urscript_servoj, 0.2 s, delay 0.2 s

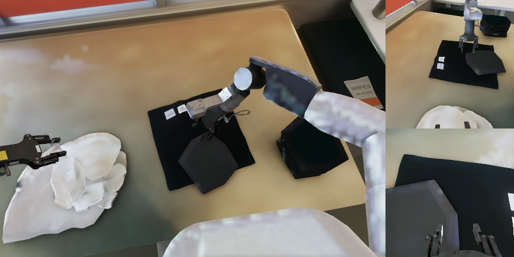R joints 68 32 -87 -71 26 11 63, 435 -23 69, -15 54 -83, 96 27 0, 49. L joints -35 91 50 -83 -56 -4 -71, 389 373 225, 29 -73 -62, -93 -37 0, 38. Camera 116 58 840, 39 -7 -92, -17 -98 0
servoj([1.1806, 0.5618, -1.5228, -1.2367, 0.4468, 0.1924, 1.1016]) # right
rq_move(79) # right
servoj([-0.6034, 1.5878, 0.8672, -1.4560, -0.9759, -0.0663, -1.2442]) # left
rq_move(116) # left

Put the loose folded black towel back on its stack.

servoj([1.1920, 0.5679, -1.5582, -1.2249, 0.4558, 0.1558, 1.0952]) # right
rq_move(76) # right
rq_move(114) # left
